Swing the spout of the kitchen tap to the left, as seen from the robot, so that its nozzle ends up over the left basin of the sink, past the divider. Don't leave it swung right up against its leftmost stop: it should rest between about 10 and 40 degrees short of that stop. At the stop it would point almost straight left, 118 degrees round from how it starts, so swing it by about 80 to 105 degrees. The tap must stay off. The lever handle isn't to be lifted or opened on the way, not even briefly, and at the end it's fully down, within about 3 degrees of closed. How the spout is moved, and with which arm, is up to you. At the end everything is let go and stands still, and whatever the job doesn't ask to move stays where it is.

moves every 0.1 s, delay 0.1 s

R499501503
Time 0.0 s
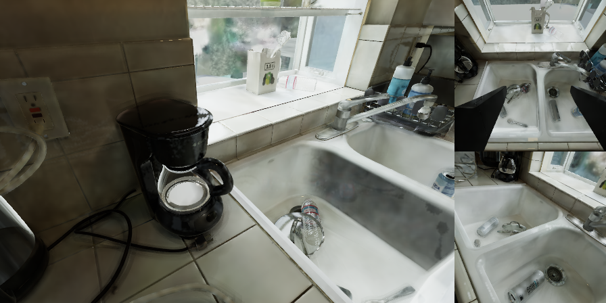C533 R629496344459561567584498553086

R498503511
R496506522501501501500
R495509533502502502500
R495515543502503503500
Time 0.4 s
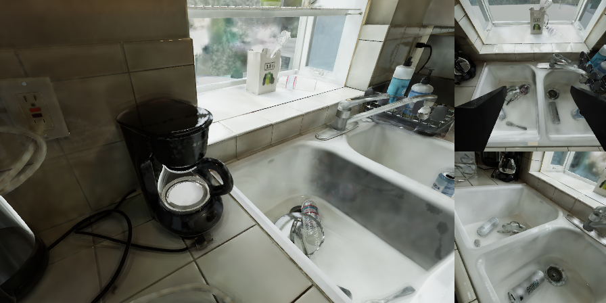C533 R628498350459561568585498553086

R498520551502503503500
R501525557503503503500
R506530561504504503500
R512535563504504503500
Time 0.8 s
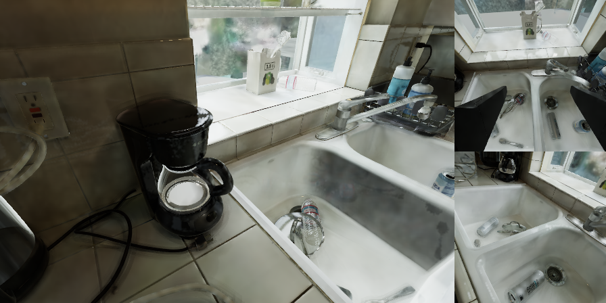C533 R628507371460557572587500549086

R519541562504504503500
R524545560504504503500
R530548556505504502500
R535549550505504502500
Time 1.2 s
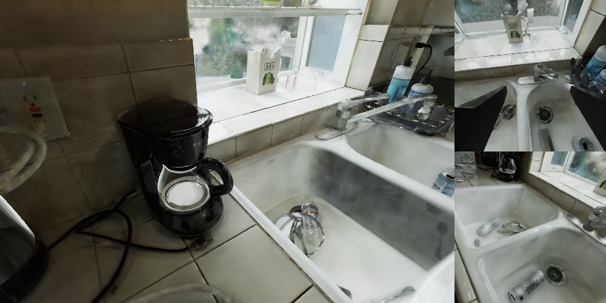C533 R637525395462551577590502543086

R538549542505503502500
R538549535505503502500
R538547528505503501500
R535543520504503500500
